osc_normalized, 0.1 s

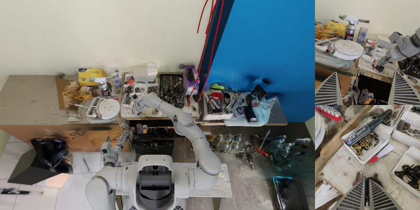R 612 167 42, 36 26 -90, 57 -82 0, 6. L 332 264 186, 92 0 -39, 13 -94 30, 119. Camera -146 -9 1354, 52 0 -85, 0 -100 0

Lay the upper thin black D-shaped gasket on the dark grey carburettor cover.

[-0.001, 0.004, 0.001, 0.000, 0.000, 0.000, 0.90, 0.000, 0.000, 0.000, 0.000, 0.000, 0.000, -0.99]
